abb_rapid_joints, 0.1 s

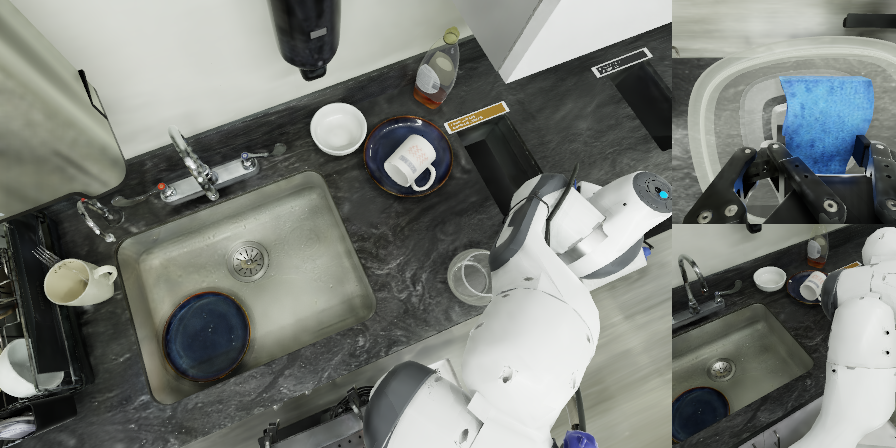R joints -35 47 -31 -83 24 121 -73, 367 -608 30, -4 1 -100, -1 100 1, 61. Camera 359 -116 884, 26 -10 -96, -36 -93 0
MoveAbsJ [-35.0,47.2,-30.7,-83.2,24.0,121.3,-72.8], vmax, fine, tool0;
g_MoveTo 60.7;

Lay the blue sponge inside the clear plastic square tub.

MoveAbsJ [-36.7,49.1,-29.1,-81.2,25.8,123.2,-74.6], vmax, fine, tool0;
g_MoveTo 20.6;
